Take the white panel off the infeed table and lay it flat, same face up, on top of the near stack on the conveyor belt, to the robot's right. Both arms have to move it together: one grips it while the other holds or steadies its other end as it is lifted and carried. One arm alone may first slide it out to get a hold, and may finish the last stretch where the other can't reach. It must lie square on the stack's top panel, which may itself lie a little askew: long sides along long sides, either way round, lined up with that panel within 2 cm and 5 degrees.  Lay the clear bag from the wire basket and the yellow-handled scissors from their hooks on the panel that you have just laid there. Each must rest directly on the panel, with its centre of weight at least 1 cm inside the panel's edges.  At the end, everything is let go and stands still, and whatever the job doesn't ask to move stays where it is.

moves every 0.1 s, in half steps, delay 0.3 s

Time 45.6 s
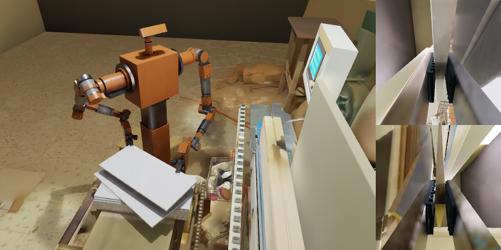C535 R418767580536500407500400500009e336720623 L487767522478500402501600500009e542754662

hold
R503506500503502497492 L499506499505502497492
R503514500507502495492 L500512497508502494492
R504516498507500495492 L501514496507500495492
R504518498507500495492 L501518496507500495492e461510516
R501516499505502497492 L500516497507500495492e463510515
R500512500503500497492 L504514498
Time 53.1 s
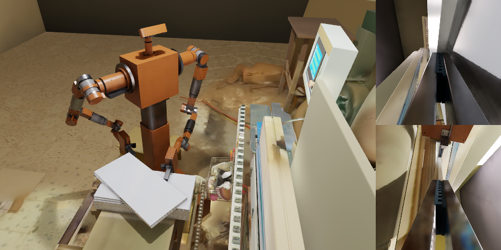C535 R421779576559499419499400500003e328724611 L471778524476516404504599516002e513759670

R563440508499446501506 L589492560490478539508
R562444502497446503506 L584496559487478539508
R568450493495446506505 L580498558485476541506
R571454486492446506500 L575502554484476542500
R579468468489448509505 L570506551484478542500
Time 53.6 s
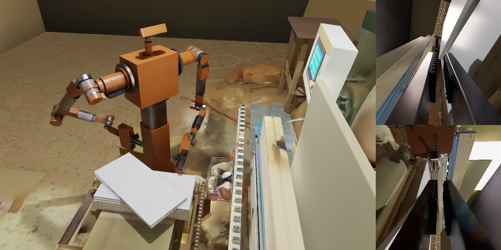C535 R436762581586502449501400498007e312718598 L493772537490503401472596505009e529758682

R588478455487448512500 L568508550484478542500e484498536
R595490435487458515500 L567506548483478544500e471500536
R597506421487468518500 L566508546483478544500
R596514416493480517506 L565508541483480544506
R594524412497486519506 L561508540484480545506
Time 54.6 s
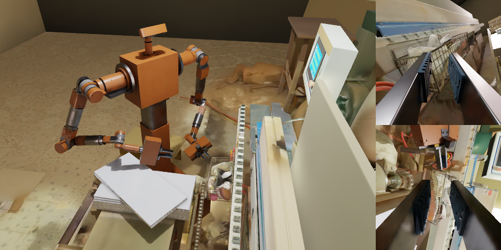C535 R483762554594531514529405513022e339748563 L531774562540484410418538457019e528757697

R607498421512508540506 L550508528491476546505
R599488427510510543505 L545508524496474544505
R589486432506510548500 L542506522498474544500
R576484439500510551500 L537504519500468543500
R562484445497512551500 L531504517502466540500
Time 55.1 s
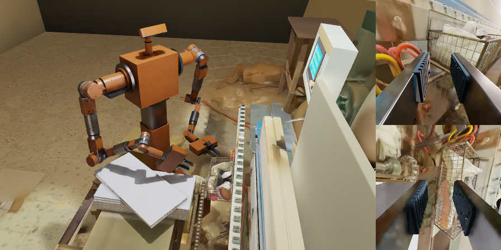C535 R508767533578561516562421499028e386757548 L547776570562498422422497438024e517756700

R548488449495512551506 L523502513504464535505e409496449
R540492455493512550506e621406430 L516500509508462531505
R533490460493512547506e605402436 L507500504507462525505
R523494456490514547500 L504500504507462519500
R516494466490512539500 L500500500508468515505
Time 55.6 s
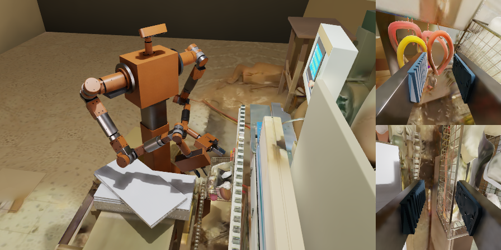C535 R523767519540591509591461490035e430741530 L556778575579526445450475417030e496755694

R513494477492508530500 L497500500508474512500
R508496488497504516500 L499498499503486505500e494496465
R503498497e508486491 L498498496e509504492
Re498496490
hold
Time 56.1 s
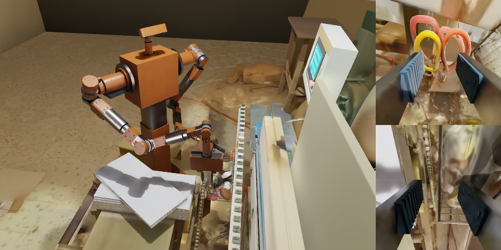C535 R527766510506600500598494482039e451720522 L556778576586542472481476405037e478751675

hold
hold
R507500498500500500494
R514500496500500500494
R515500495500500500491
R517498496500500500493
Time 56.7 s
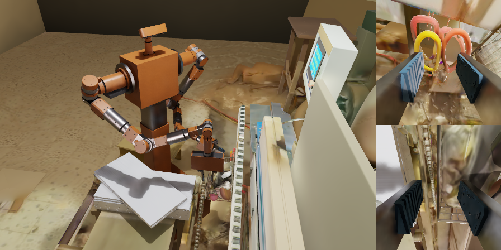C535 R528766510505600499598495481038e453718522 L557778576586542473481476405037e479751673

R517500496
R517502496
R514506496
R511508497
R507512498
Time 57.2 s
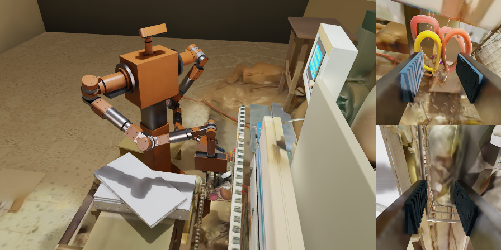C535 R532767508505600499598495481029e455714522 L557778576586542473481476405037e479751673

R503514500
R500516500
R499518501
R497518500
R497518500
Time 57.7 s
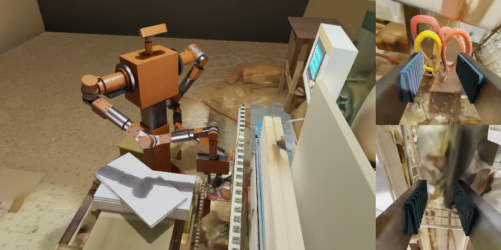C535 R534769508505600499598495481029e457713523 L557778576586542473481476405037e479751673

R497516500
R497516500
R500518500
R500518500
R500518500
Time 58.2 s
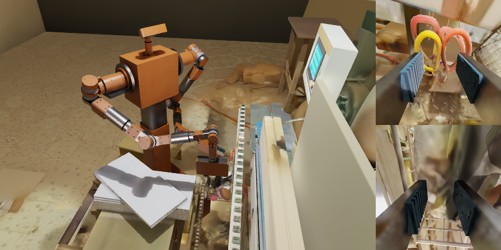C535 R534774509505600500598495481029e456714523 L557778576586542473481476405037e479751673

R500518500
R500500500
R500500500
hold
hold
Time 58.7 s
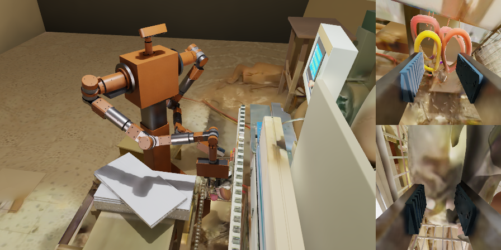C535 R534776508505600499598495482028e456715524 L557778576586542473481476405037e479751673

hold
hold
R497498500
R493494502
R494498500
R497504500
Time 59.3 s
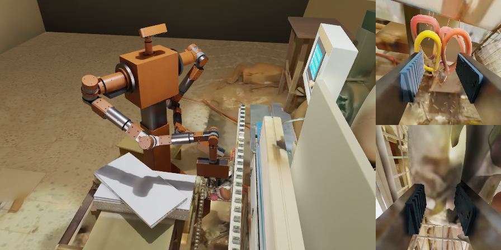C535 R534776508505600499598495481028e456715524 L557778576586542473481476405037e479751673

R500508500
R500514500
R500514500
R500514500
R501512499
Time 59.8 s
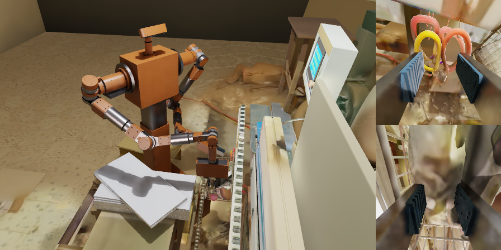C535 R534777508506600499598494481028e455716524 L557778576586542473481476405037e479751673

R501512499
R500508500499500499494
R500502500499500499494
R499502501500500500487
R500502500500500500487
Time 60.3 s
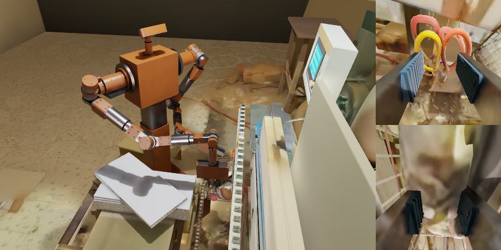C535 R534780508506600499598494482027e456716525 L557778576586542473481476405037e479751673

R500500500500500500489
R500500500500500500490
R500500500500500500494
R500500500500500500494
R500500500500500500494
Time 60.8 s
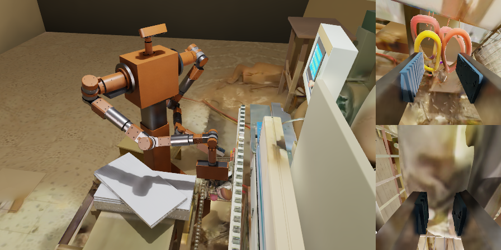C535 R534780508506600499598494482019e455717525 L557778576586542473481476405037e479751673

R500500500500500500504
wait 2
R500498500
R503492500
R504488498
R504486498
R503482500
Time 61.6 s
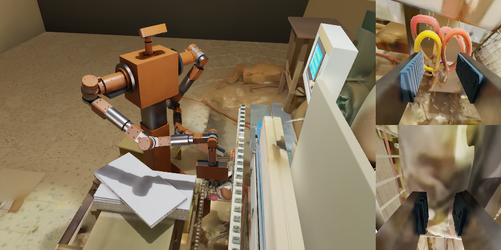C535 R534780508506600499598494482019e455716525 L557778576586542473481476405037e479751673

R501478501
R503474500
R501472499
R501468499
R501466499
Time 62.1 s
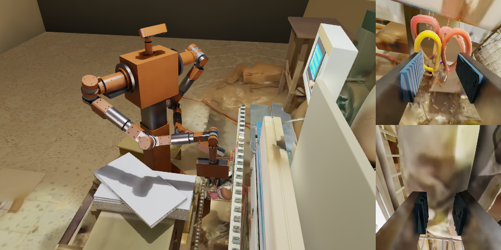C535 R534776508505600499598495482019e456715524 L557778576586542473481476405037e479751673

R501462499
R500460500
R490452496
R481446491
R453460477500502500500
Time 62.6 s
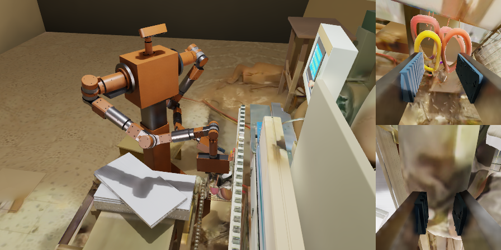C535 R534767508505600499598495482019e457713522 L557778576586542473481476405037e479751673

R430472470500506500500
R413488463500508500500
R404496460500508500500
R397502457500508500500
R397506457500508500500
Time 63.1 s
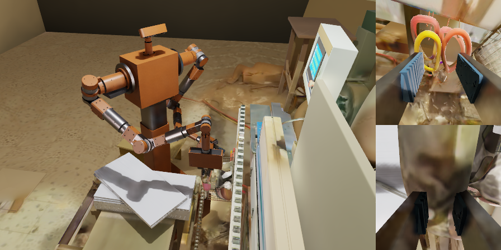C535 R522756504505600499598495479019e450716516 L557778576586542473481476405037e479751673

R397512457500508500500e417540461
R398514461500508500500e416536463
R397518457499508501500
R400524459500508500500
R410530463500508500500
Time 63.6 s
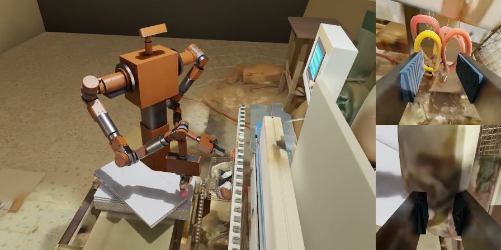C535 R496757493505600499596495472019e431728508 L557778576586542473481476405037e479751673

R417536467500510500500
R442546478500512500500
R462554485500512500500
R483538495
R494520500
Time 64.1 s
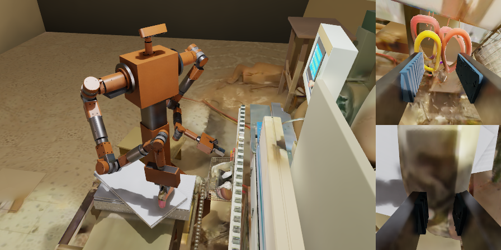C535 R473765483505600498593494464019e411737504 L557778576586542473481476405037e479751673

R500506500
Re497496492
hold
hold
hold
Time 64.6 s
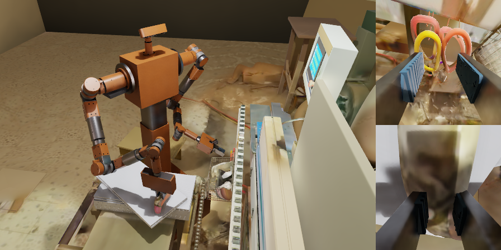C535 R469772483505600498592494461019e405740506 L557778576586542473481476405037e479751673

hold
R500506500 L510504495
R500512500 L516508491
R500510500499500501509 L526512489
R499506501 L532514488
R499504501501500501518 L532514488e539514492
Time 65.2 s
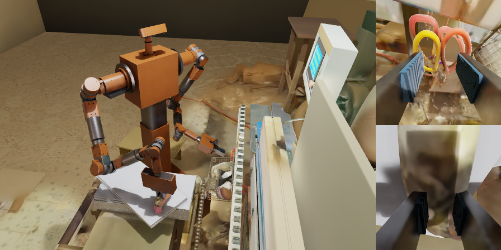C535 R470772482506600498592494461019e404740505 L558779576586542473481476405037e480752673

R500502500501500501517 L529512491e541514493
R499476499500500500517 L525508490
R497452500500498500508 L521508494
R499434499497498495500 L514506496
R500420497494500492500 L508504497
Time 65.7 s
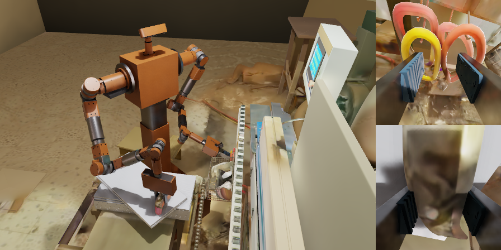C535 R469773482504600498592495460039e404740505 L565782573586542473481476405037e488754670

R492420466483500483500 L504500498
R485426436476500473500
R468446415476500476500 L500500500500500500463
R460466403480502480500e413486460 L500502500500500500463
R456478408486502485500e414484464 L500500500500500500473
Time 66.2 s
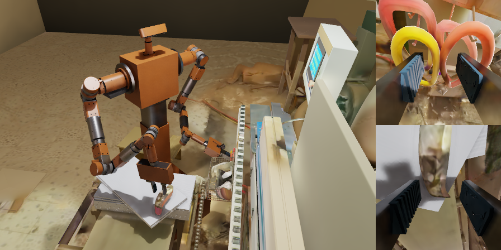C535 R468754478515598489591483462044e405736500 L567783572586542472481476405037e490755669

R457482413488500489500 L500500500500500500486
R473490452493502496500 L500500500500500500493
R491498489 L500500500500500500493
L500500500500500500493
hold
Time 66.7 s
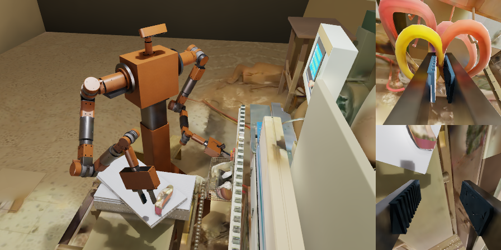C535 R459746455529592475587463466044e387733493 L568783572587542472482475405008e490755669

hold
L499496501
L497492500
L493492499
L489492501
L479494503
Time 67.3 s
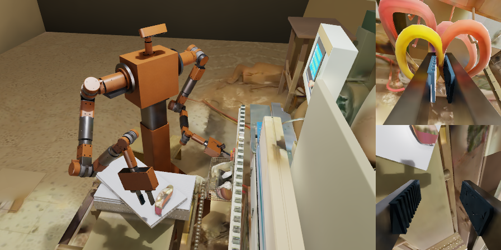C535 R458746455529592474587464466044e386732492 L568783572586542472481476405008e490755669

L470496503
L455496506
L441496506
L456496514489512512493e499502555
L477492523480524522493e523510595
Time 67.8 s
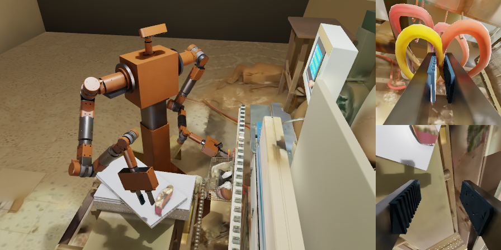C535 R458746455529592474587464466044e386732492 L562781572587542472481476405008e487754671

L480488528475528526493
L476492530473530530493
L470492527474530533493
L467488522474530536493
L462488512477530538493
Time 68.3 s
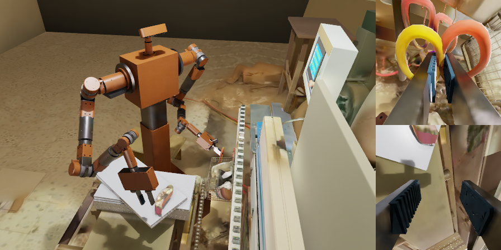C535 R458746455529592474587464466044e386732492 L553779577572549451471457414008e489754689

L459490507478528540493
L456490498480526541493
L452490487484524542493
L449490476487524545493
L446488468489524546493
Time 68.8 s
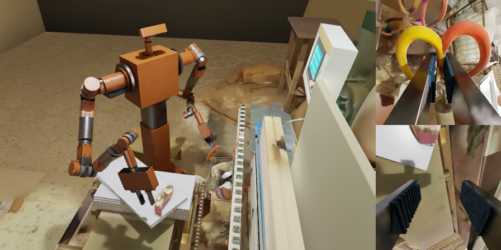C535 R458746455529592474587464466044e386732492 L541777580534555423472428436008e507752712

L445486457493522547493
L440484447496522547493
L435478437500522548493
L432478432506522548493
L430476425511520542493e556506386
